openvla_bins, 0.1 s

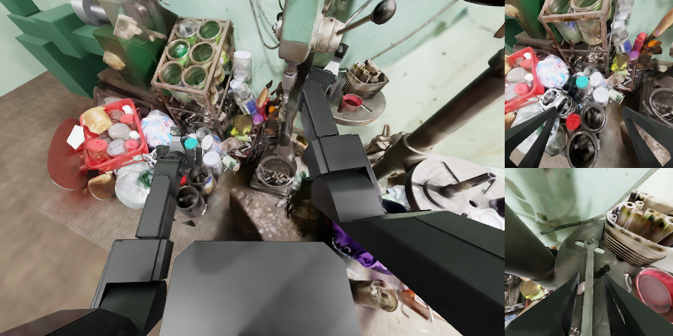R 260 -282 594, 47 -33 82, 82 50 -27, 36. L -255 -69 643, -11 -44 89, 99 5 14, 99. Base. Camera 935, 0 -50 -87

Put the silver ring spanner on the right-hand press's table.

130 128 128 128 129 128 91 128 128 128 128 128 128 252 128 128 128
